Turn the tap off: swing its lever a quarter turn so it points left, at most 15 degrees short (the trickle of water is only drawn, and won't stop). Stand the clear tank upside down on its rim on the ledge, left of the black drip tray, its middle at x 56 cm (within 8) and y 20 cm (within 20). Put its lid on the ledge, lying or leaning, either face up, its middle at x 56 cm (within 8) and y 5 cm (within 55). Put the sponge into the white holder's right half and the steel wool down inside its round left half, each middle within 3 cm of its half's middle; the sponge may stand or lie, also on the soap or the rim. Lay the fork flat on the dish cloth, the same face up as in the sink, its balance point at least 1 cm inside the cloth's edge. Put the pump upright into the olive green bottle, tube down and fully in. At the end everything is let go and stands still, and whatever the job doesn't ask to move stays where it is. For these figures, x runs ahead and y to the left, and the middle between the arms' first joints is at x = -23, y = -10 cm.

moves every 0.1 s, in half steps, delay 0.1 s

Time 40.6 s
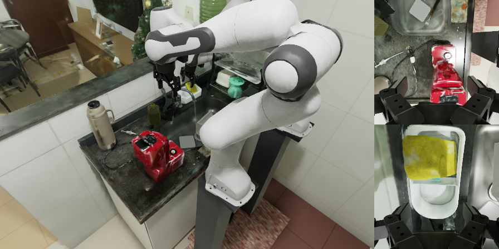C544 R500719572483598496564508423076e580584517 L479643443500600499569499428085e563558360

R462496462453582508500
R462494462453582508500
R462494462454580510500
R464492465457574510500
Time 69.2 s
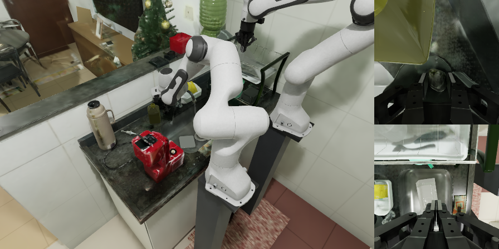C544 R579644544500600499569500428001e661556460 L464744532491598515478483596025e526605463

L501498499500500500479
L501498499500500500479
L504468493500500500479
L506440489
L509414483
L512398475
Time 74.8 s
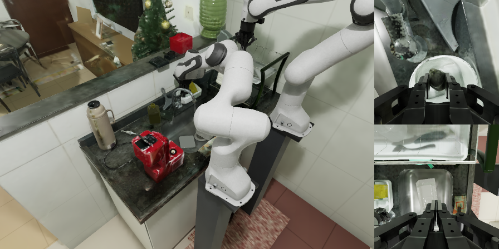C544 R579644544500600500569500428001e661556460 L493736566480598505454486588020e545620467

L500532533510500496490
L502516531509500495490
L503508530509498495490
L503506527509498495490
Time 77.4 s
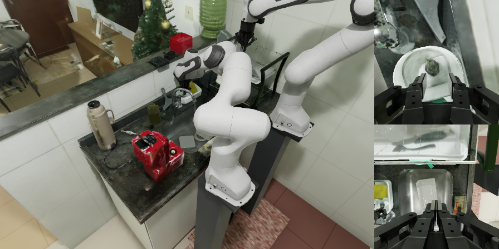C544 R579644544500600500569500428001e661556460 L494731572481597512453480586032e544619467

L509308445492500500500
L504312436490500498500
L501318434490500498500
L501400445492500497500
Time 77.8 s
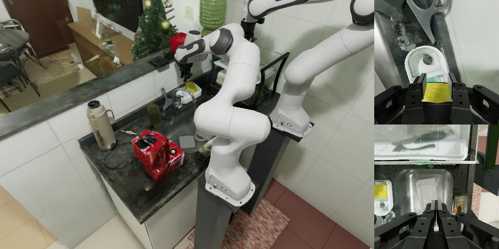C544 R579644544500600500569500428001e661556460 L495703571480597513454479586032e549601461

L504482458492500497500
L504580472492500500500
L502650487490500501500
L501668504494500503500
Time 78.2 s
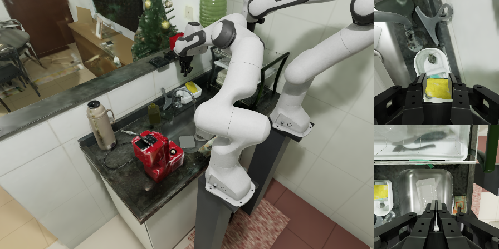C544 R579644544500600500569500428001e661556460 L496696566483598511453482586032e549593458

L495666518
L488558517
L485452514
L487364507
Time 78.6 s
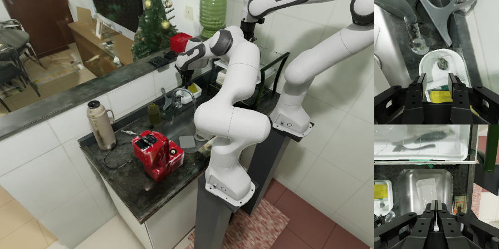C544 R579644544500600500569500428001e661556460 L496716565481598508454484587032e549602462

L490312495
L479308457496502498500
L469322422490506498500
L441378380486514499500
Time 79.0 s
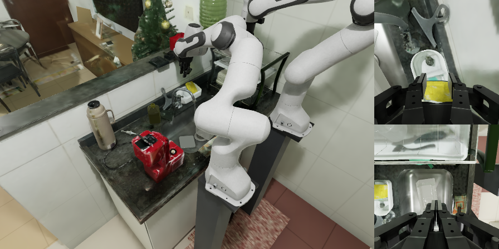C544 R579644544500600500569500428001e661556460 L493692567480597512455480587032e549592457

L420428353483522499500
L404476335482528501500
L398502329482530501500
L395512335484532504500
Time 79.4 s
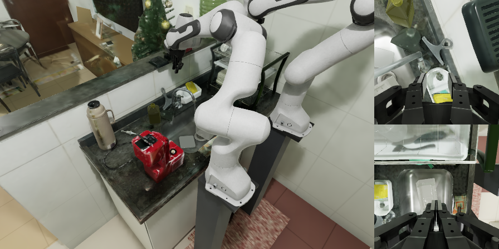C544 R579644544500600500569500428001e661556460 L480680551480598508464485592032e546578448

L397512339486532502500
L398508344486534502500
L398504346487534501500
L398502349489534502500
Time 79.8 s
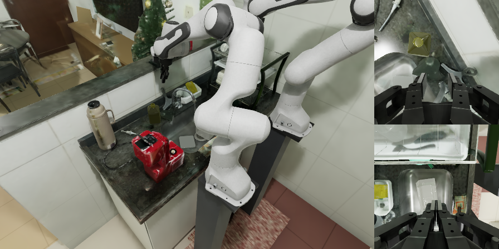C544 R579644544500600500569500428001e661556460 L462682528478598503478492597032e539571441

L398502352489534502500
L398506352489534502500
L398508355489534502500
L400526361489534502500
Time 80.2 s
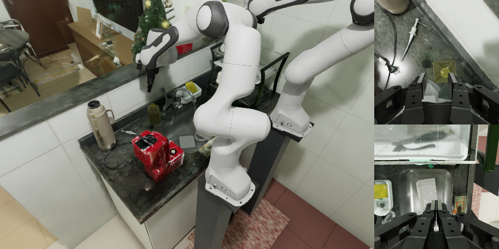C544 R579644544500600500569500428001e661556460 L445684507477597500494498600032e532566435

L400544366487536504500
L416584392487534504500
L431618417487532504500
L453654456489526502500
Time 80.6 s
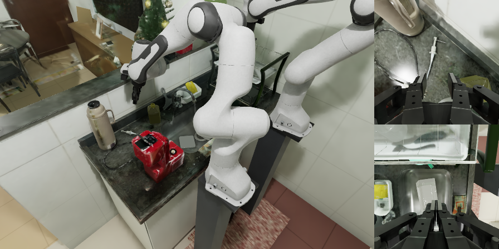C544 R579644544500600500569500428001e661556460 L430690487475597499511504599032e524566433

L467678485490522504500
L476678503491516503500
L478668515491514503500
L474632519494510503500
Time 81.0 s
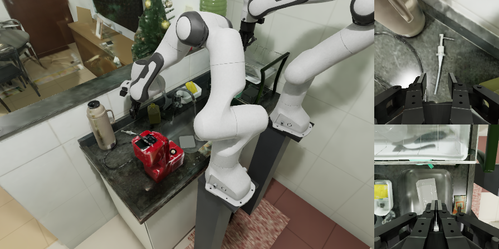C544 R579644544500600500569500428001e661556460 L427712482474597498521508597032e515575441

L471602522497508503500
L471562519499506501500
L475534515
L478514512
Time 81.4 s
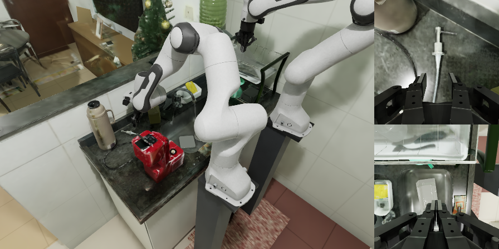C544 R579644544500600500569500428001e661556460 L426727483473596496524511596032e510586448

L483508511
L486508508
L487510507
L490510504
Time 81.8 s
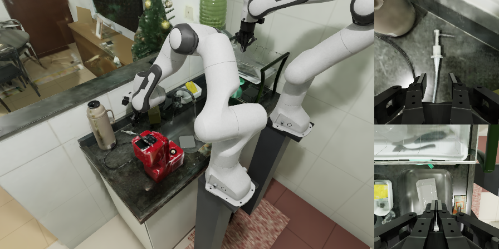C544 R579644544500600500569500428001e661556460 L425727484473596497525510596032e509587449

L493510504
L497508503
L500504503
hold
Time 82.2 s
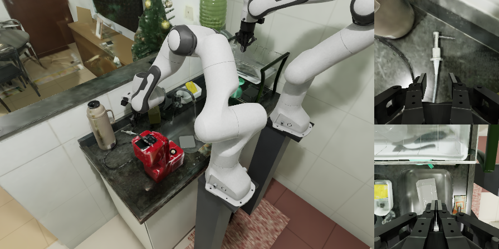C544 R579644544500600500569500428001e661556460 L423728484473596497525510596032e508588449

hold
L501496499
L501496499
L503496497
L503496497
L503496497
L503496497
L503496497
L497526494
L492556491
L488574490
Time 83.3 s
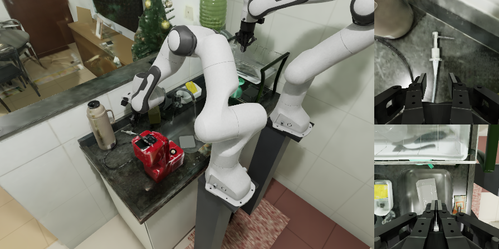C544 R579644544500600500569500428001e661556460 L423729485473596497525510596032e508589450

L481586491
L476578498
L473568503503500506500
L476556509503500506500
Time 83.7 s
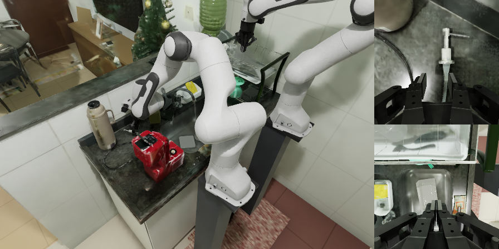C544 R579644544500600500569500428001e661556460 L423739482475597495525511596032e504595451

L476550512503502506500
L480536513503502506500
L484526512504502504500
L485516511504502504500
